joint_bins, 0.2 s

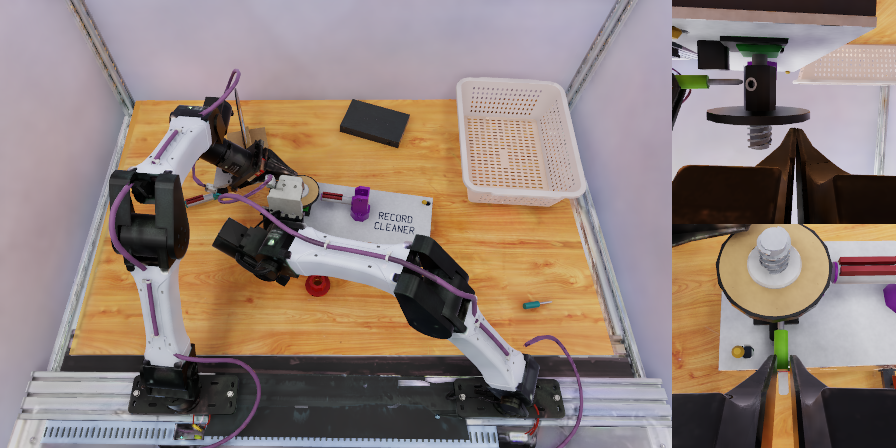R joints 68 132 112 -47 62 63, 318 106 126, 88 -18 -44, -18 -98 3, 10. L joints -5 123 101 -64 46 -97, 417 122 152, -1 -72 -70, 100 0 0, 0. Camera -171 17 974, 50 1 -87, 1 -100 0

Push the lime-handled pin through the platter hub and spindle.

128 128 129 128 128 128 0 128 127 125 132 127 128 0
